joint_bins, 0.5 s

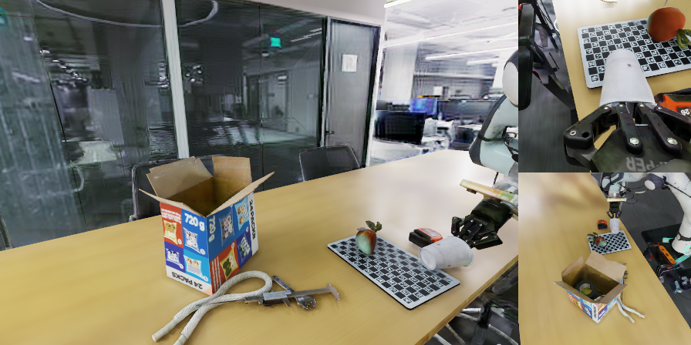R joints -29 44 -27 -98 48 95 23, 425 -326 55, 12 71 -70, 98 -19 -2, 12. Camera 55 429 489, 88 -37 -29, -40 -92 -2

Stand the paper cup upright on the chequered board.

151 90 124 93 121 144 144 69
